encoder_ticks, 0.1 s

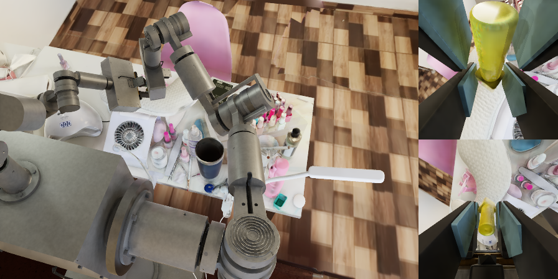R joints -15 104 47 -53 42 96 108, 476 -6 263, 24 24 -94, -83 -46 -33, 29. L joints -119 -104 152 -103 0 84 0, 480 14 226, 55 -50 -67, -82 -46 -33, 30. Camera -119 -345 1049, 49 13 -86, 25 -97 0
1873,3227,2581,1440,2523,3146,3282,29,696,867,3775,880,2049,3003,2050,30

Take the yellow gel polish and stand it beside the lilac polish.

1876,3217,2584,1434,2529,3151,3277,29,700,878,3775,858,2046,3013,2051,8
